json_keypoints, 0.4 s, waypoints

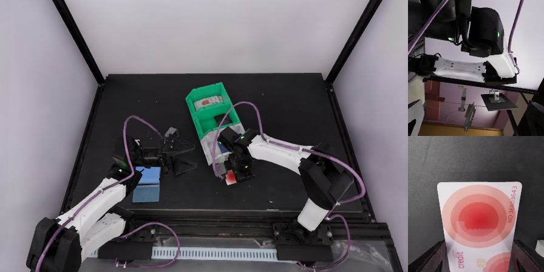R 207 -93 62, 0 2 -100, 95 30 1, 53. L 164 70 290, 0 -100 5, 18 5 98, 86. Camera -170 11 970, 51 3 -86, 2 -100 -2
{"right": {"points": [206.6, -95.2, 182.0, 172.0, -104.3, 61.8, 241.5, -82.1, 62.3]}, "left": {"points": [164.1, 190.1, 284.0, 173.6, 72.7, 341.9, 154.6, 67.8, 237.4]}}

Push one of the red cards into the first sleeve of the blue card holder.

{"right": {"points": [207.3, -104.2, 220.6, 171.3, -90.1, 101.4, 240.3, -69.7, 104.8]}, "left": {"points": [164.1, 190.2, 283.9, 173.7, 72.7, 341.8, 154.5, 67.8, 237.3]}}
